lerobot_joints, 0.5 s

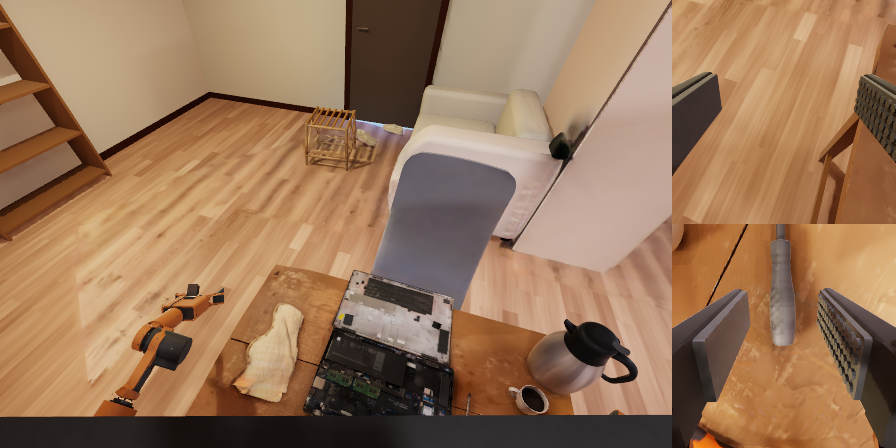R joints 82 -106 -45 -113 -10 87 29, 166 -483 69, 4 -17 -98, -97 -24 0, 38. L joints -80 -89 103 -102 16 46 -20, 560 401 131, 75 2 -66, 1 -100 -1, 73. Torso joints 120. Base. Camera 55 1 928, 71 0 -70, 0 -100 0
{"right_j1.pos": 82.4, "right_j2.pos": -105.6, "right_j3.pos": -45.1, "right_j4.pos": -112.7, "right_j5.pos": -10.4, "right_j6.pos": 87.4, "right_j7.pos": 28.9, "right_grip.pos": 53, "left_j1.pos": -80.3, "left_j2.pos": -88.8, "left_j3.pos": 103.2, "left_j4.pos": -102.4, "left_j5.pos": 16.2, "left_j6.pos": 45.7, "left_j7.pos": -19.5, "left_grip.pos": 100, "t1.pos": 120.0, "forward.pos": 0.0, "left.pos": 0.0, "turn_left.pos": 0.0}

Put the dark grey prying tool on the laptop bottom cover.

{"right_j1.pos": 80.7, "right_j2.pos": -101.2, "right_j3.pos": -49.3, "right_j4.pos": -102.5, "right_j5.pos": -7.8, "right_j6.pos": 80.6, "right_j7.pos": 34.2, "right_grip.pos": 0, "left_j1.pos": -80.3, "left_j2.pos": -88.8, "left_j3.pos": 103.2, "left_j4.pos": -102.4, "left_j5.pos": 16.2, "left_j6.pos": 45.7, "left_j7.pos": -19.5, "left_grip.pos": 100, "t1.pos": 120.0, "forward.pos": 0.0, "left.pos": 0.0, "turn_left.pos": 0.0}
